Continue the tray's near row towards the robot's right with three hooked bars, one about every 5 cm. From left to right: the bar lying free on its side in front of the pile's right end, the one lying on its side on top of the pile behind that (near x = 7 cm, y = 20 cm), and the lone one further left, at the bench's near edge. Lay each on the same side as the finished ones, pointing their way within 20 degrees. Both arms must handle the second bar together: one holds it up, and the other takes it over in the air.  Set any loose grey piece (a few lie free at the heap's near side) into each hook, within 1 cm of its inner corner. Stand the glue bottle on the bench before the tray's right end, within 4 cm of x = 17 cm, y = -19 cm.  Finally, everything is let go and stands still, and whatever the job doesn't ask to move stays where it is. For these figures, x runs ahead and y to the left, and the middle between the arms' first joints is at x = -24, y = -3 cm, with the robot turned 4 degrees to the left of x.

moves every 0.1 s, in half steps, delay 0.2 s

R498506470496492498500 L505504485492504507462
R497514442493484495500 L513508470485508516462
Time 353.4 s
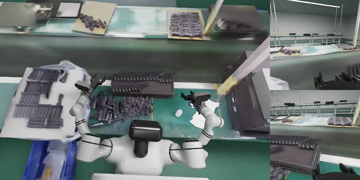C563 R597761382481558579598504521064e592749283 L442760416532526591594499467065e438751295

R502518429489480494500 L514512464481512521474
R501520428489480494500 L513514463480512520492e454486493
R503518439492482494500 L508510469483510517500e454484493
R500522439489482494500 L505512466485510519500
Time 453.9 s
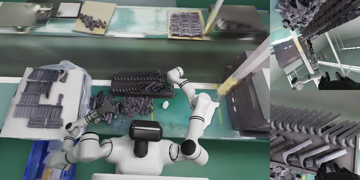C563 R561779396496599516598501520030e588699336 L479742358585485550449458575026e411736268

hold
R500478500
R500456500
R501456502
R503470503
R525486505
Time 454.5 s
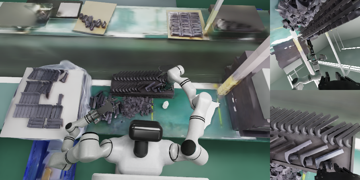C563 R562774396497599516598500519030e589697336 L479742358585485550449458575026e411736268

R543494507
R553502507
R542506506
R521522503
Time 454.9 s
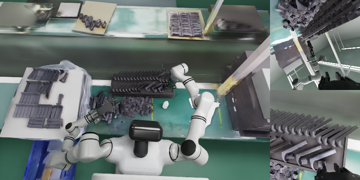C563 R567772397497599516598500520030e590695335 L479742358585485550449458575026e411736268

R506534500
R500536497
R500522497
R492512497
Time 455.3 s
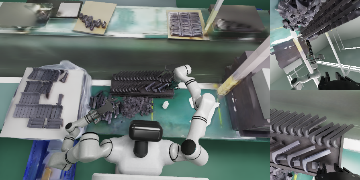C563 R571776398496599517598500519030e592697335 L479742358585485550449458575026e411736268

R485508498
R482508497
R489506499
R486502499
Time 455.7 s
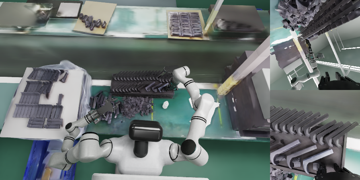C563 R570779397496599516598500519030e592699335 L479742358585485550449458575026e411736268

R486500499
R482500497
R485500498
R490500498
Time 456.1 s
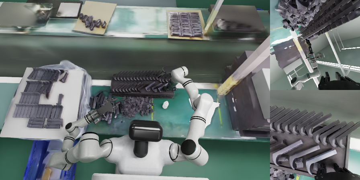C563 R568779397496599516598500519030e591699335 L479742358585485550449458575026e411736268

R496500498
hold
hold
R503480500
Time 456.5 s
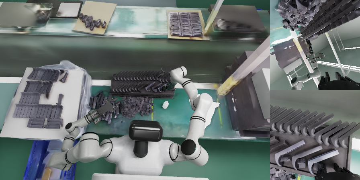C563 R566779397496599517598500519030e590698335 L479742358585485550449458575026e411736268

R508460501
R506434498
R501420489
R490420479
R489430472
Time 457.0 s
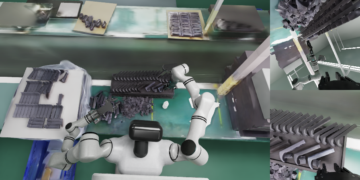C563 R567770396497599516598500519030e591694335 L479742358585485550449458575026e411736268

R493460482
R500486497
hold
hold
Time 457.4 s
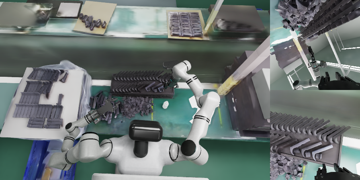C563 R565760392496599516598500520030e594689334 L479742358585485550449458575026e411736268

hold
hold
hold
hold
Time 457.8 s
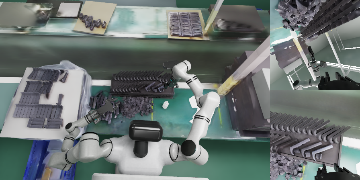C563 R565759392496599516598500520030e594689334 L479742358585485550449458575026e411736268

hold
hold
hold
hold
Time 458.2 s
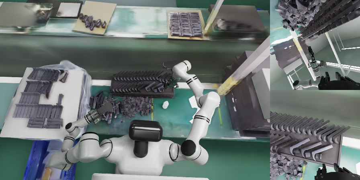C563 R565759392496599516598500519030e594689334 L479742358585485550449458575026e411736268

hold
hold
hold
hold
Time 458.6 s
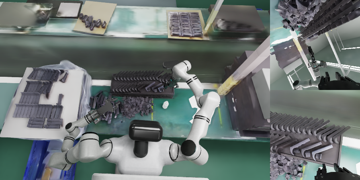C563 R565759392496599516598500519030e594689334 L479742358585485550449458575026e411736268

done
